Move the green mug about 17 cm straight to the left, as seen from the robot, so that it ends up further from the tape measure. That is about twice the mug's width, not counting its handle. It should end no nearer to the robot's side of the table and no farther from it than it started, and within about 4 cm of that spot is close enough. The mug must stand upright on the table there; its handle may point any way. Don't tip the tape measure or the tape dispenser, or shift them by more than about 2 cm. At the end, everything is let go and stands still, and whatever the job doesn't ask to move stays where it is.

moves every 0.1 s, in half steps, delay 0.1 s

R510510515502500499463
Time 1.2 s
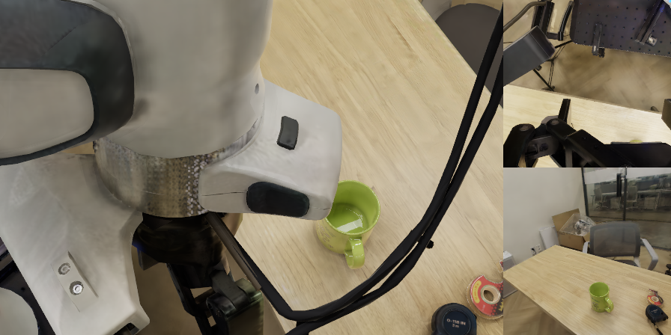C566 R487624274493595471444521580089e375562267

R521520532502500499463
R537538555505502497465
R549554576508504498475
R563572596510504497485
R571586607511506499495
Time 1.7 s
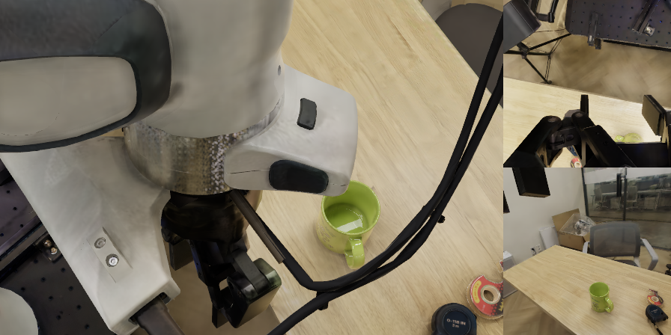C566 R491629281494596473443519580054e380560268

R578598615511506499500
R580606621513506498500
R582612620513506498500
R579614619513508498500
R577618614513508498500
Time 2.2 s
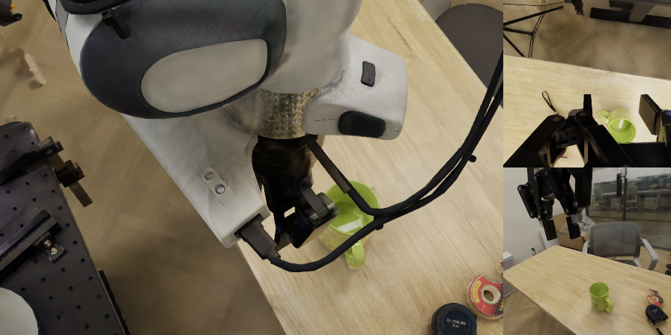C566 R505647301496598480444515582051e397553274

R579618613513508498500
R580620610513508498500
R581622609513508498500
R580628606513508498500
R579634604513508498500
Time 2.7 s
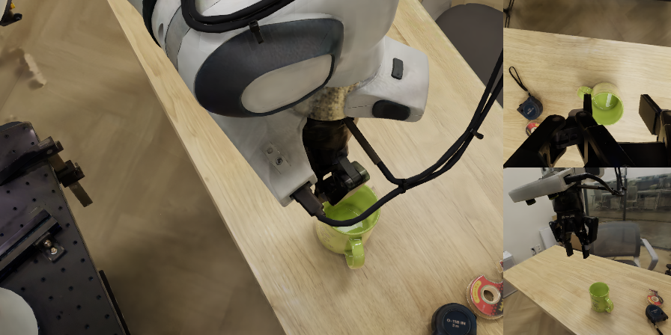C566 R517670321498599487446509584051e420551285

R575638597513508498500
R571642590513508498500
R563636576511506499500
R555628564511506499500
R545608549508506498500
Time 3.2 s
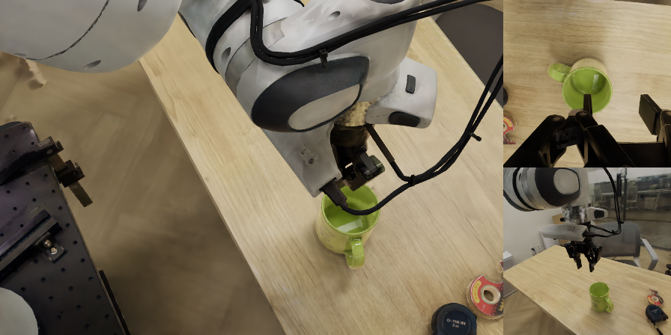C566 R526695336499600495448504585051e442557297

R537592538508506498500
R527566527508504498500
R521548519506504499500
R518524513
R516508510
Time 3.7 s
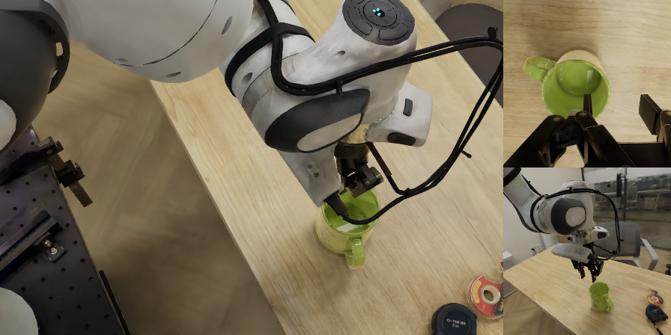C566 R530711340499600497450502586051e454564304

R515498508
R515496508
R513496507
R509498504
R507500501
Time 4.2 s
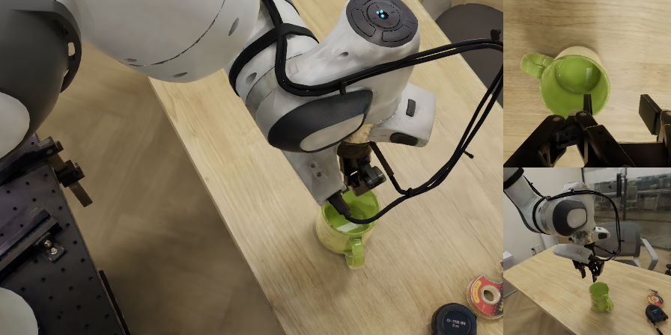C566 R531711341499600498451501587051e456565305

R504502500
hold
hold
hold
hold
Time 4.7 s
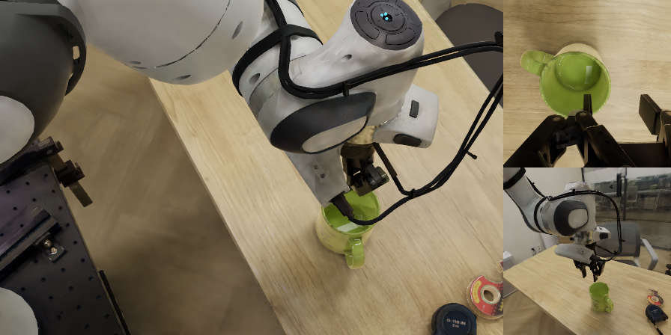C566 R532712341499600499451500587051e456566305

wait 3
R500522496
R501542493
R501542493
R499550494
R501548497
R504544498
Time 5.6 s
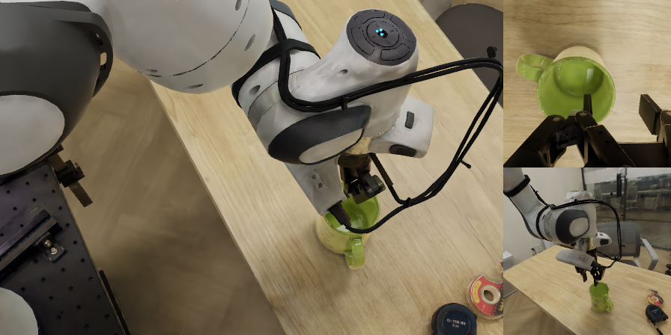C566 R531718341499600499450500587051e459568306

R504540500
R504528500
R504522500
R503518501
R503518501
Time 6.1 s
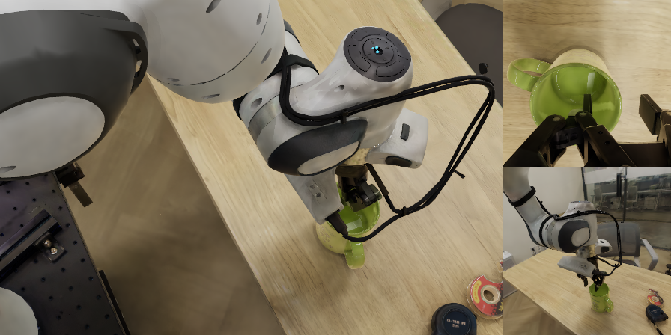C566 R532724340499600499450500587051e463572308

R502520499
R502522499
R502520499
R501514502
R501508502
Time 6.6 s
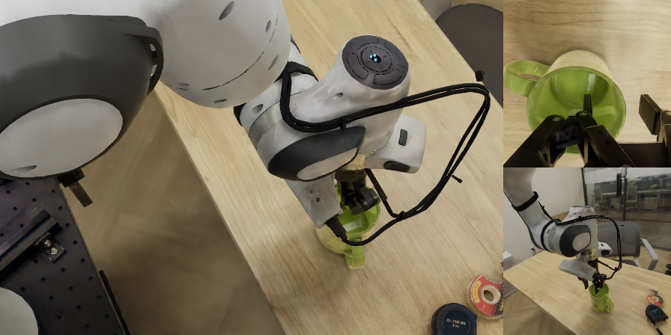C566 R532727340499600499450500587051e465573309

hold
hold
hold
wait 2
R500500500500500500460
R500500500500500500460
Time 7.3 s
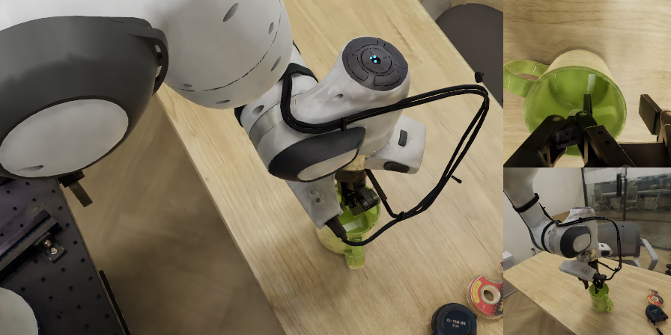C566 R532728340499600499450500587050e466574309

R500498500500500500460
R500498500500500500462
R500498500500500500472
R500498500500500500481
R500482500500500500491
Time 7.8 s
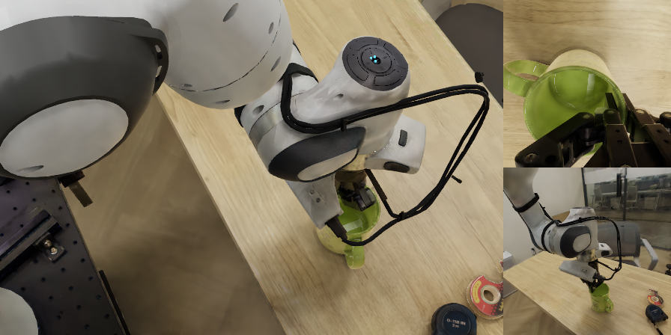C566 R532728340499600499450500587009e465574309

R498468501500500500493
R493442508500500500493
R488418517500500500493
R487424513
R483438506
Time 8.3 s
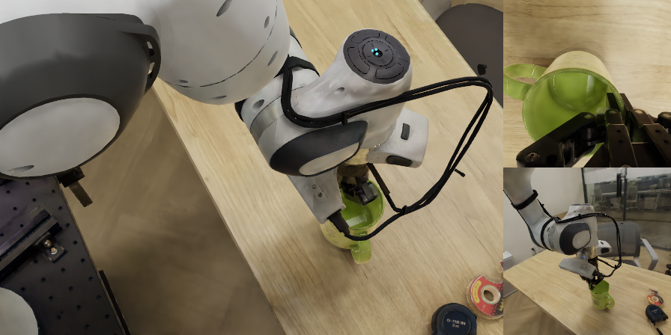C566 R533724342500600500450500587007e464573308

R481456498
R479472493
R476480492
R481480494
R487482497
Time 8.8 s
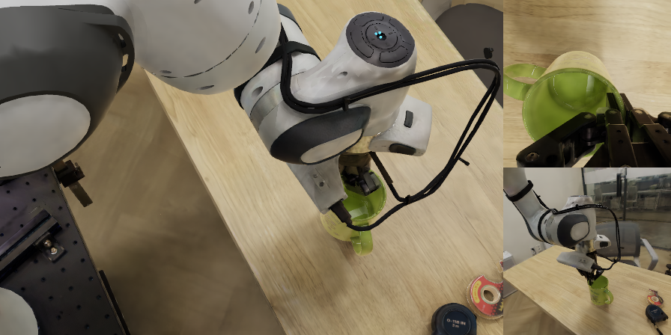C566 R532720343499600500449500586007e461570307

R495486498
R499494498
hold
R504504498
R504506498
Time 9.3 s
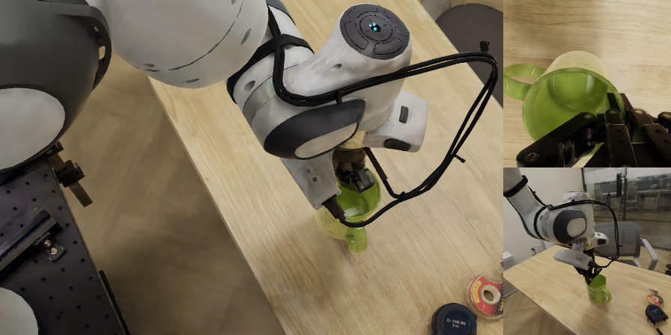C566 R530717343499600500450500587007e459568306

R504506500
R504506500
R504506503
R504506503
R504506503
R505504502
R505504502
R505504502
R505502502
R507500501
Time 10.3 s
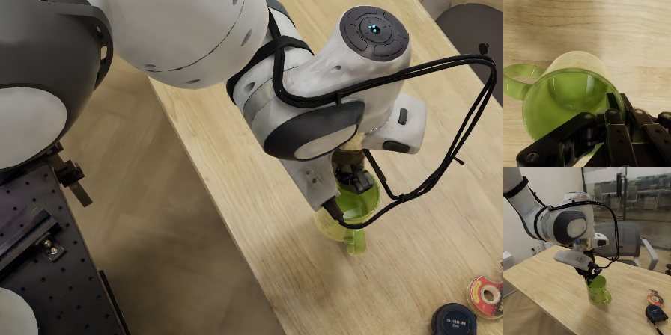C566 R530718342499600499451500587007e459568307

R508500503
R507500501
R504500500
hold
hold
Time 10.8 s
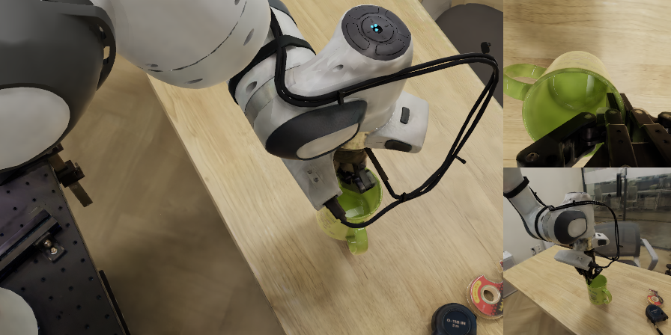C566 R530718343499600499450500587007e459568307

hold
R487496522
R473492545
R459492570
R447490587
R448488584
R447490582
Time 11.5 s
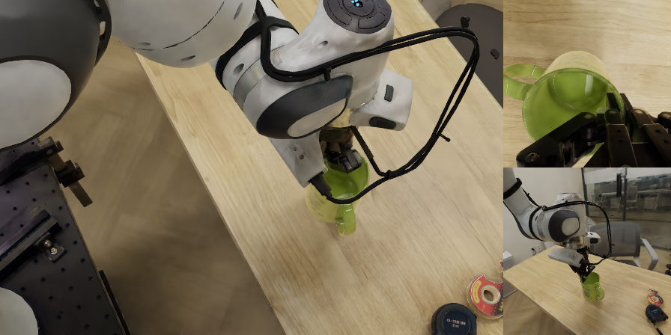C566 R526718352499600499450501587007e457568310

R448492580
R453494572
R452502573
R454510570
R457516566
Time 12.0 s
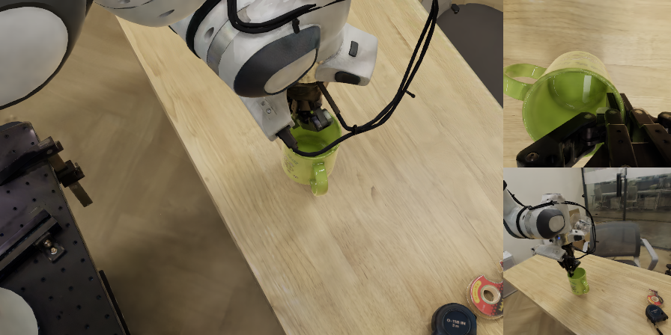C566 R517717366500600499450500587007e454568315

R469516549
R478524536
R486530525
R490532521
R491532518
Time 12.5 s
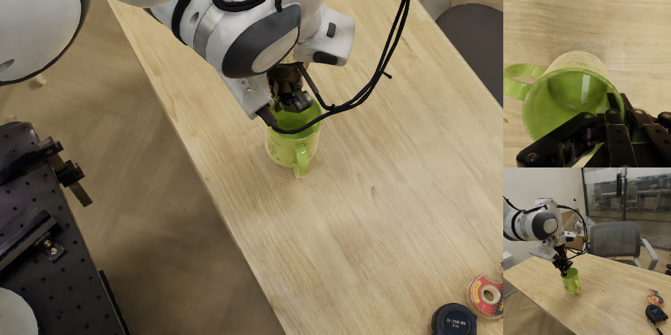C566 R512721374499600499450501587007e454571320

R493526517
R494522514
R496520511
R496518509
R497516508
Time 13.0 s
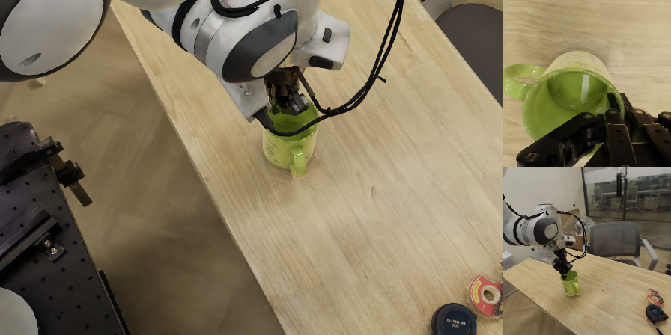C566 R511725376499600499450501587007e456573322

R496514506
R496512506
R496508506
R496504506
R496502506
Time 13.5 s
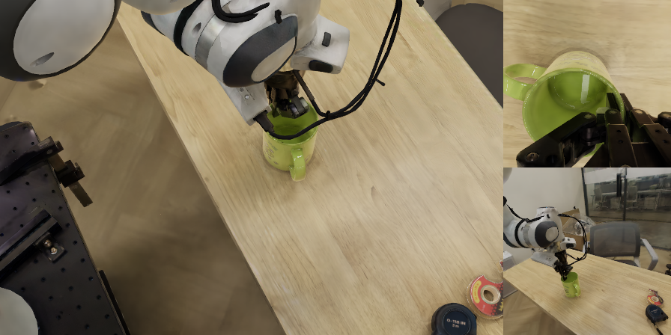C566 R511728376499600499450501587007e457575323

R496500504
R496500504
R496500504
R496500502
hold
hold
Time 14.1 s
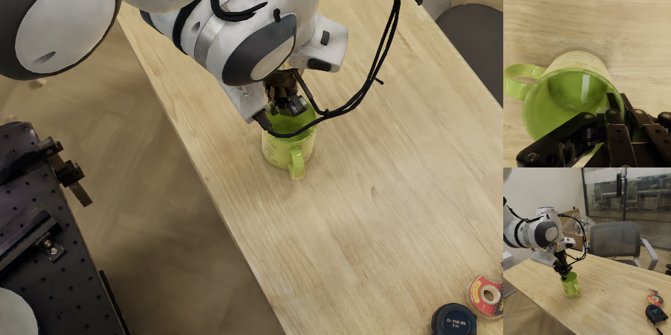C566 R511728377499600499450500587007e457575323

hold
hold
R499500498500500500540
R499500498500500500540
R499498498500500500540
R498498496500500500532
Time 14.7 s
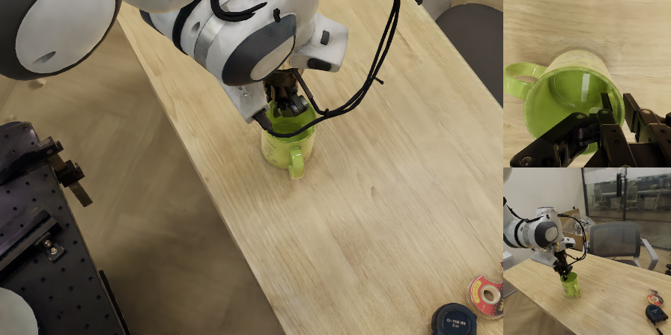C566 R511728377500600499450500587024e457575323

R498490496500500500523
R498482496500500500514
R496456497500500500505
R496434496
R492404493
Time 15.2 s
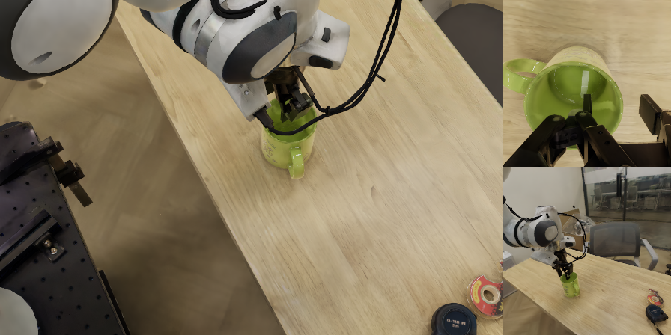C566 R512725378501600500450500587052e456574322

R487384487
R481378485
R478378482
R476416479496500504500
R474452479496500506500
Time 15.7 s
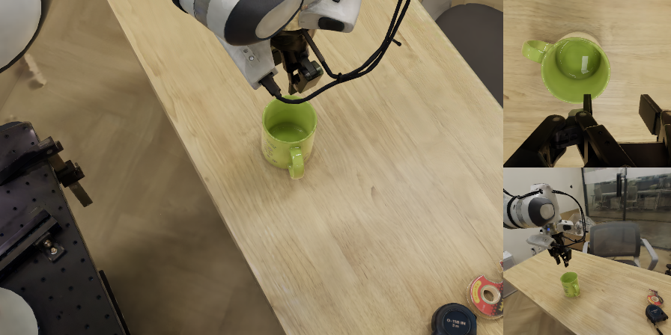C566 R514707379502600501450500587052e449566316

R474482479496500506500
R478500482496500506500
R479504484498500505500
R482502487
R486498489
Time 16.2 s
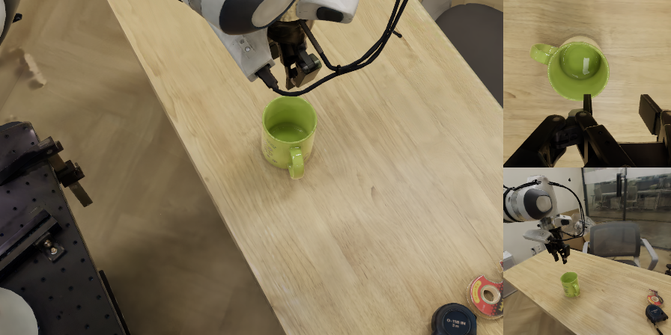C566 R512703378501600500450501587052e446563313

R490494494
R496492496
R497494499
hold
hold
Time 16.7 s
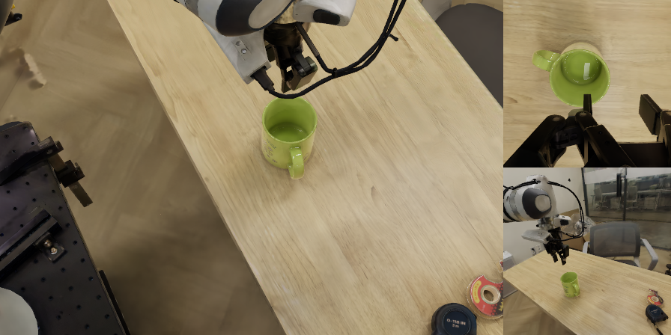C566 R511702376500600499451501587052e445562313

hold
hold
hold
hold
hold
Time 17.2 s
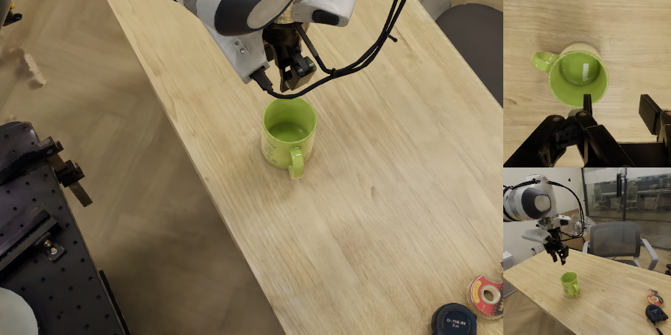C566 R510702377500600500451500587052e445562312

hold
hold
hold
hold
hold
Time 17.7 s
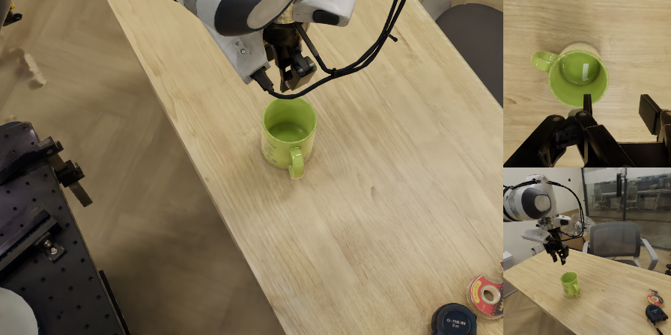C566 R510702377499600500450500587052e445562312

hold
hold
hold
hold
hold
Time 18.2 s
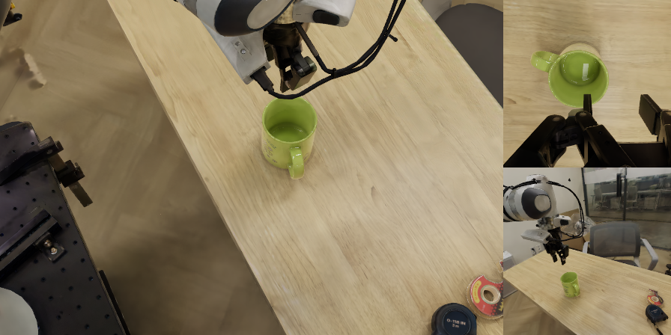C566 R510702377499600500450500587052e445562312

done
